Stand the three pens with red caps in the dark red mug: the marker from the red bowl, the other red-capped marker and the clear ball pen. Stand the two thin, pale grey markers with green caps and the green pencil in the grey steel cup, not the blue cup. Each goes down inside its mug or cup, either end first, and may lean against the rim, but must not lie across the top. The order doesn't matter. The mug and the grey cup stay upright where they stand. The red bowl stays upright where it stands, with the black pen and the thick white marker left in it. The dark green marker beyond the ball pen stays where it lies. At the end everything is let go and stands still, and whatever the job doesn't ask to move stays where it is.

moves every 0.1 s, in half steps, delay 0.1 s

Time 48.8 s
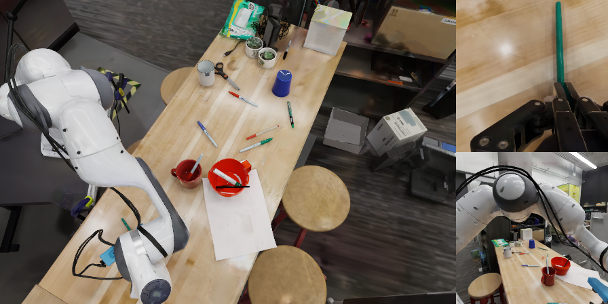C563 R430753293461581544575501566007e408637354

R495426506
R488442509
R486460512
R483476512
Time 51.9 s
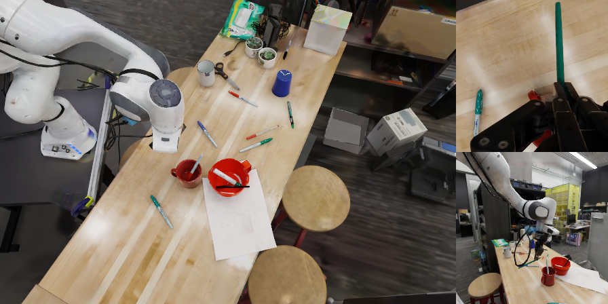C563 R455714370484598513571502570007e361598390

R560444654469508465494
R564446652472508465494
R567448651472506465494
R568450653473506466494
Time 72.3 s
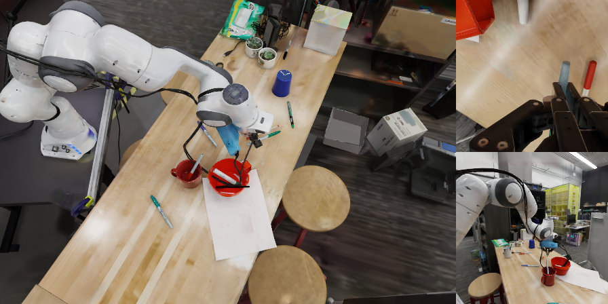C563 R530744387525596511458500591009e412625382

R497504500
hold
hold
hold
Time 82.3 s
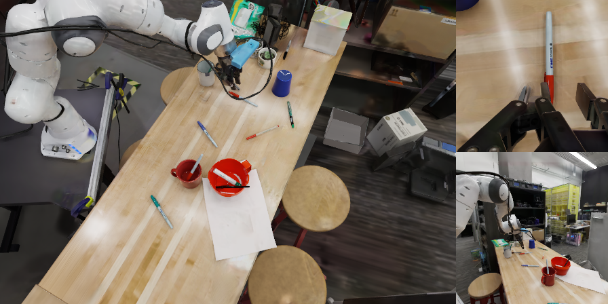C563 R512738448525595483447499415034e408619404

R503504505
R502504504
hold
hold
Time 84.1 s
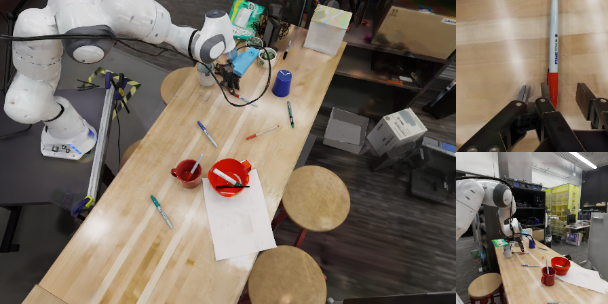C563 R511748448521597486449499414034e413623404

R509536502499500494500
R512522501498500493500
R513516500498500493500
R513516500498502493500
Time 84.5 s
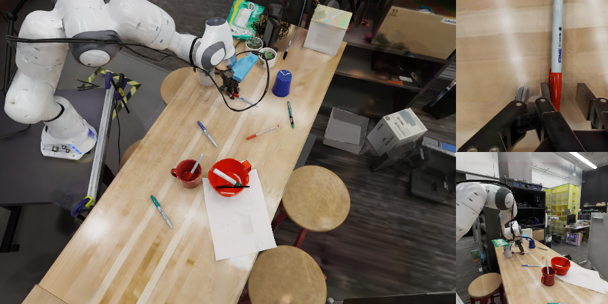C563 R510754448521597487450499414034e415626404

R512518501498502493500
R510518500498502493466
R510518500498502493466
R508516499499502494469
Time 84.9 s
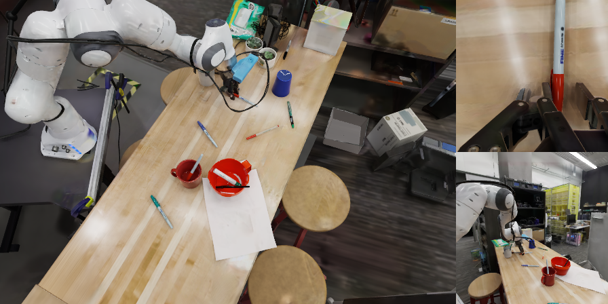C563 R511755449522597487450499414026e416627404

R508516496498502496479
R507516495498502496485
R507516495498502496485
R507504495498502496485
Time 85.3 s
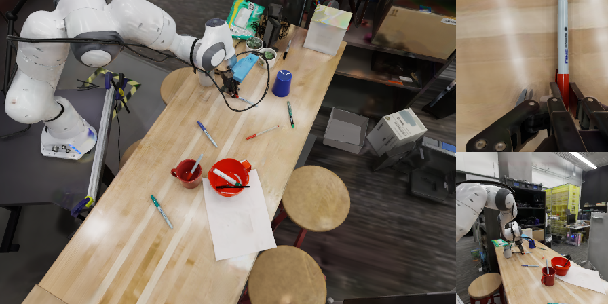C563 R511755449522597487450500414015e416627404

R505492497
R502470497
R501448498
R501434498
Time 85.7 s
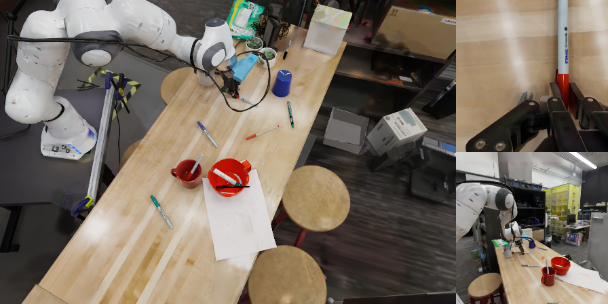C563 R512754449523596486449500414015e415627404

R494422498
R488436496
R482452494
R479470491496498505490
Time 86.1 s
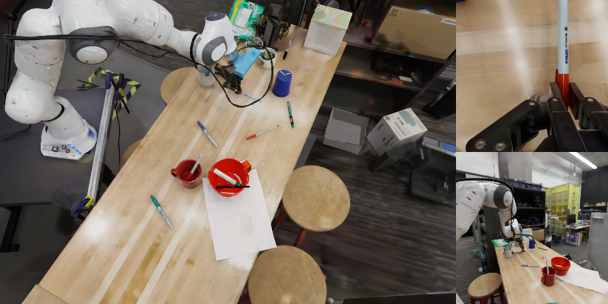C563 R514748450526596487448502414015e414625405

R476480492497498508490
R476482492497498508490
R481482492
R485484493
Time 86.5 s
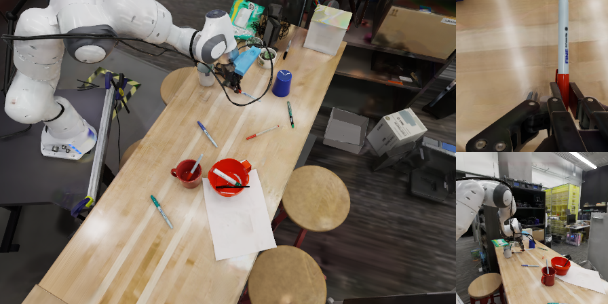C563 R513746449524596486449500414015e413624404

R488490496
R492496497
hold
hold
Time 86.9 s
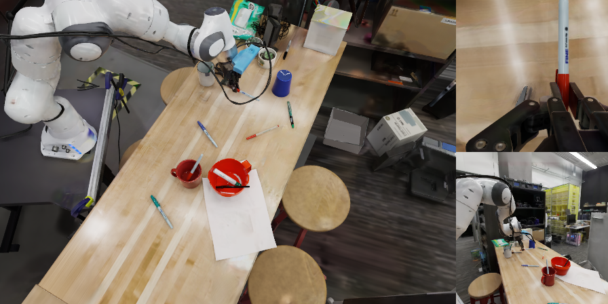C563 R512744448523596485449499414015e411622404

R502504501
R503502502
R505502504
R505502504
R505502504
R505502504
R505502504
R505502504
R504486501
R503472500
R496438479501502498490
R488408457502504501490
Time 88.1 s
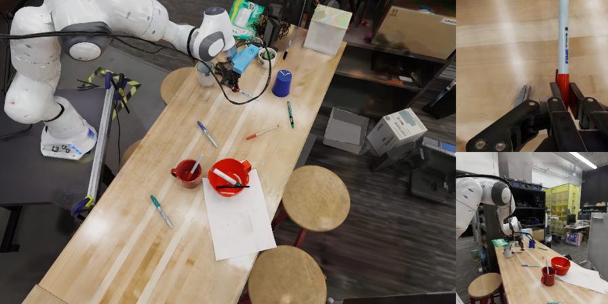C563 R511743449523596486449500414015e410621403

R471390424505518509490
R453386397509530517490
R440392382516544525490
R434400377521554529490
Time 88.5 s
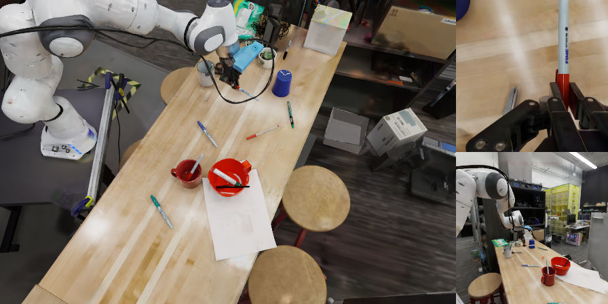C563 R510729440516598490440501420015e403615400

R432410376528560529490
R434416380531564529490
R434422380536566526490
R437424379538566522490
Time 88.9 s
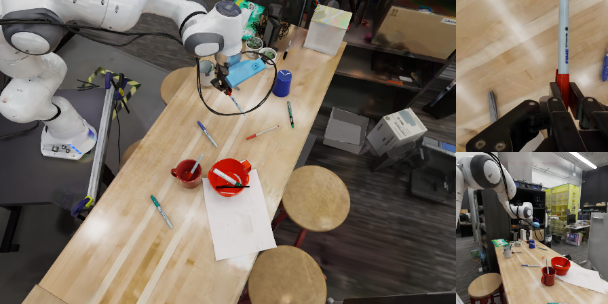C563 R502715421499600503417501444015e393608394

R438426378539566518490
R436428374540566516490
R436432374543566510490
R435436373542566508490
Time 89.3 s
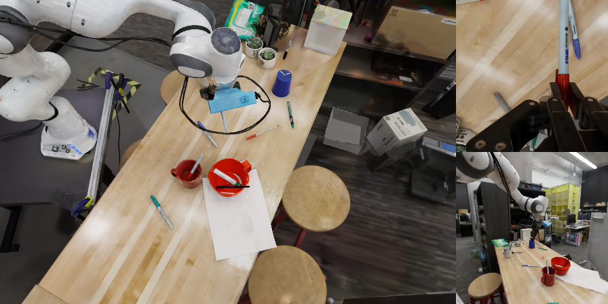C563 R495704402494596528403501477015e385604390

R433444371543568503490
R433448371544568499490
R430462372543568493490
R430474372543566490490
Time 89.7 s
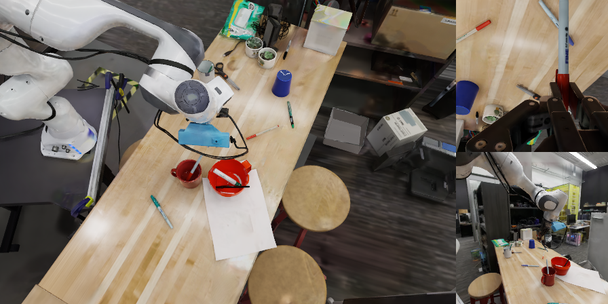C563 R488695382507586551401500513015e376601388

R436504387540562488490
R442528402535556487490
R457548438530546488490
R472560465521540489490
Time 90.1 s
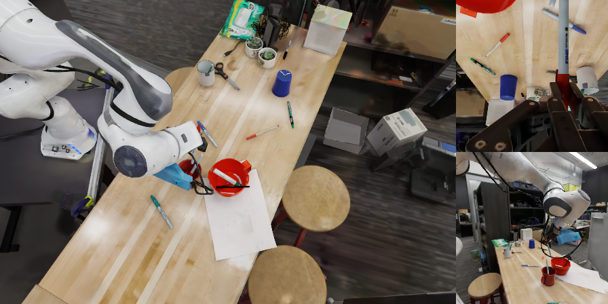C563 R480695363531572562411500545015e370600386

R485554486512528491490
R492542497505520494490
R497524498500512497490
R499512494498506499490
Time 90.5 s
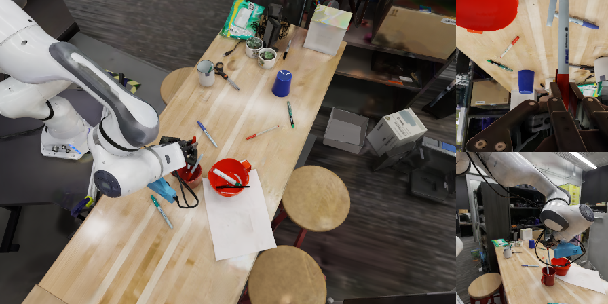C563 R477702360543564563418499557015e369600385

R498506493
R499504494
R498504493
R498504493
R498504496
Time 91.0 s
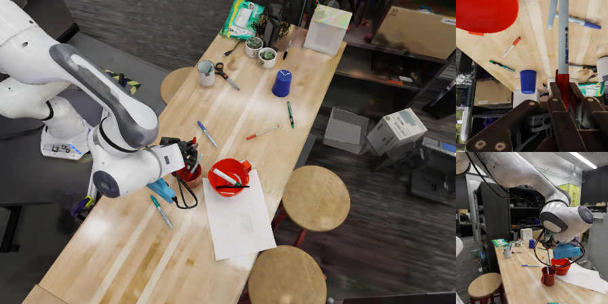C563 R477702360544564563419499558015e369600385

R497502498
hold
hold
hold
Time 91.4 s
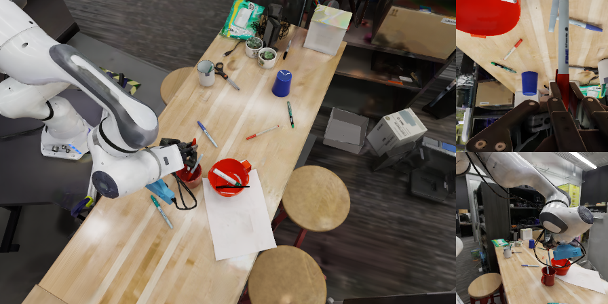C563 R477703359545564562419500559015e369600385

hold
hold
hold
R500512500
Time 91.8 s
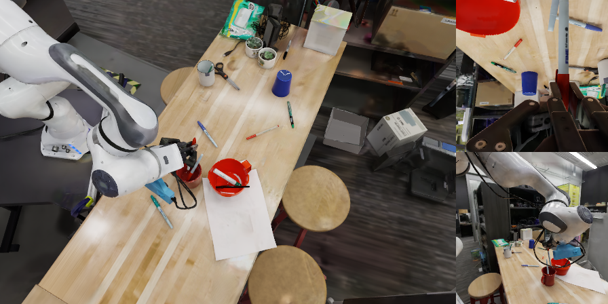C563 R477703360545564562419500559015e369600386

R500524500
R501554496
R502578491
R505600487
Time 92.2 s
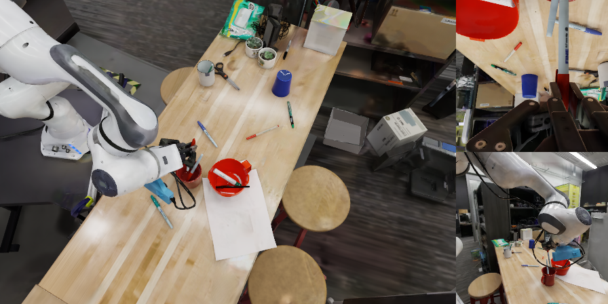C563 R476706360545565561419501559015e370600385

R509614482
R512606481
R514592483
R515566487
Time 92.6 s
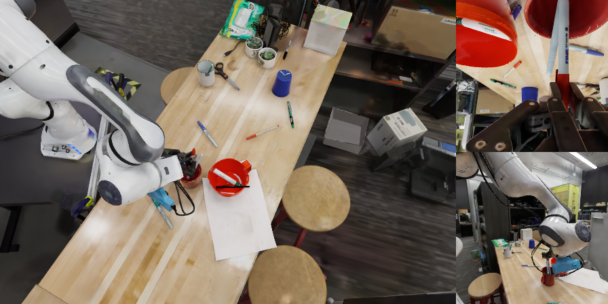C563 R475720358545565561420500559015e375602380

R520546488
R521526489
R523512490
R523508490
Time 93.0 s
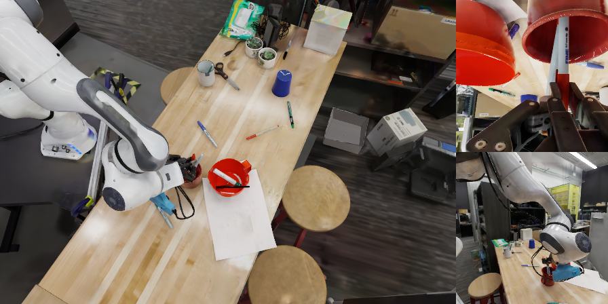C563 R474727358545565561419500559015e379604377

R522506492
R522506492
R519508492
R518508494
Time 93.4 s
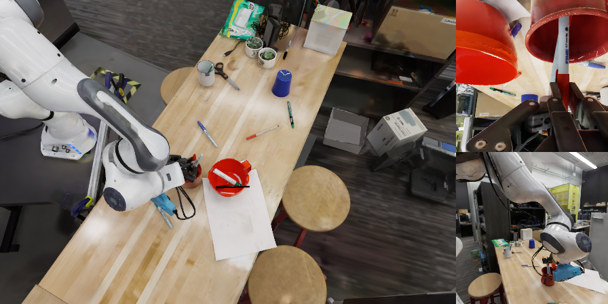C563 R475726357545565561419500559015e379604376

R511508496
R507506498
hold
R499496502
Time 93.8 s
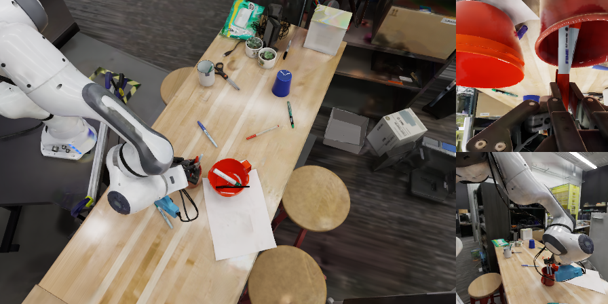C563 R477728356545565561419500559015e381606375

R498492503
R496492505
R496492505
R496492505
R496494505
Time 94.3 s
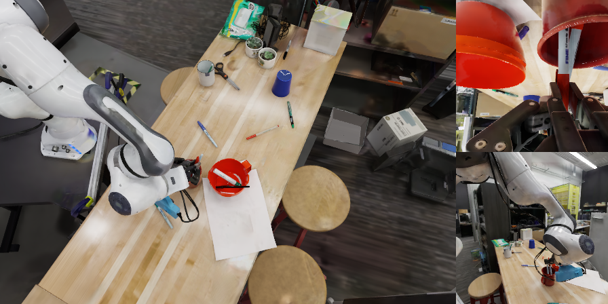C563 R478728356545565562419500559015e382606374

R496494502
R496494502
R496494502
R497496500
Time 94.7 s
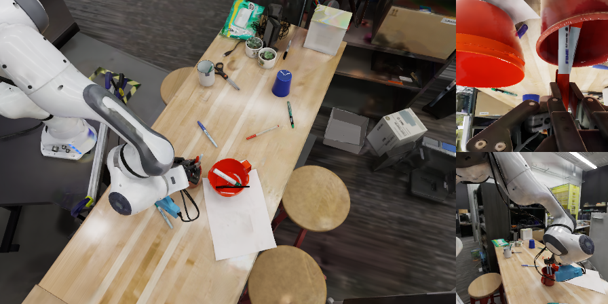C563 R477728357545564562419500559015e382606374

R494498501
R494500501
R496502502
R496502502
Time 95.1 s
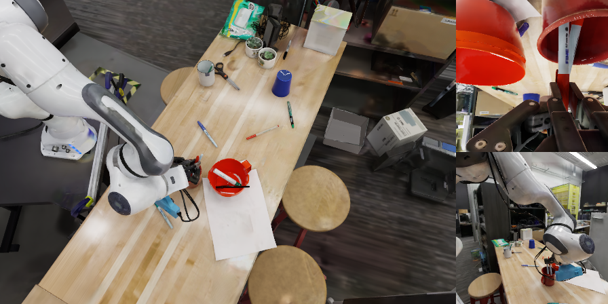C563 R478727356545564562419500559015e381606374

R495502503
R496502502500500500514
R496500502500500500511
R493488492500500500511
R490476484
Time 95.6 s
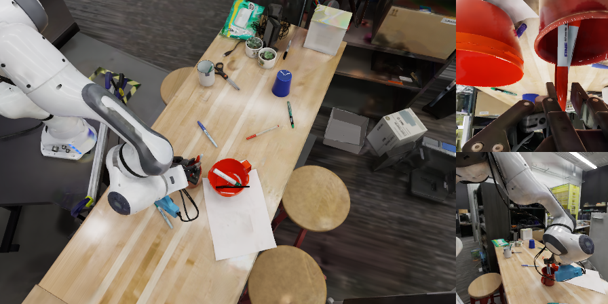C563 R477727357545564562419500559025e381605375

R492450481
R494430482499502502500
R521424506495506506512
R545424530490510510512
